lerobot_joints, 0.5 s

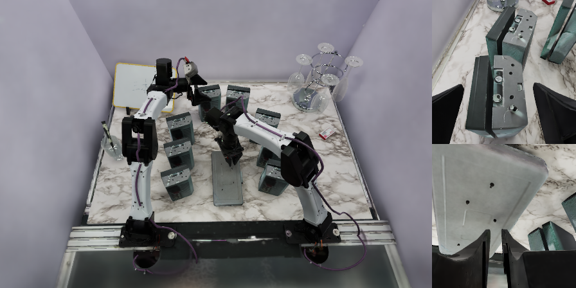R joints 45 125 109 -73 1 24, 267 -15 80, 0 -1 -100, 36 -93 1, 17. L joints -7 136 115 -3 71 21, 553 82 181, 18 -97 -15, -98 -18 1, 90. Camera -146 61 940, 50 -1 -87, -2 -100 1
{"right_j1.pos": 45.1, "right_j2.pos": 125.2, "right_j3.pos": 108.9, "right_j4.pos": -73.4, "right_j5.pos": 0.9, "right_j6.pos": 24.0, "right_grip.pos": 18, "left_j1.pos": -6.8, "left_j2.pos": 135.9, "left_j3.pos": 115.0, "left_j4.pos": -2.7, "left_j5.pos": 70.9, "left_j6.pos": 21.5, "left_grip.pos": 99}

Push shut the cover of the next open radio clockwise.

{"right_j1.pos": 45.3, "right_j2.pos": 125.9, "right_j3.pos": 108.3, "right_j4.pos": -72.9, "right_j5.pos": 0.9, "right_j6.pos": 24.3, "right_grip.pos": 19, "left_j1.pos": -6.6, "left_j2.pos": 138.1, "left_j3.pos": 109.1, "left_j4.pos": 7.0, "left_j5.pos": 71.1, "left_j6.pos": 20.7, "left_grip.pos": 92}
